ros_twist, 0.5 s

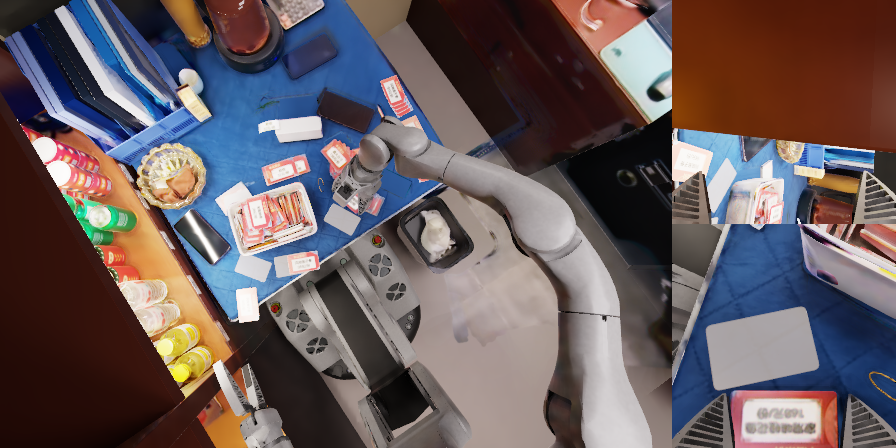R 551 -191 20, -7 26 -96, 97 25 -1, 90. L 357 262 220, 92 0 -39, 39 2 92, 119. Camera 432 -63 1080, 8 -6 -100, -56 -83 0

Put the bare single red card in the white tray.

right_twist: {linear: {x: -0.004, y: -0.006, z: -0.005}, angular: {x: 0.00, y: 0.00, z: 0.00}}
right_gripper: {position: 0.092}
left_twist: {linear: {x: 0.000, y: 0.000, z: 0.000}, angular: {x: 0.00, y: 0.00, z: 0.00}}
left_gripper: {position: 0.119}
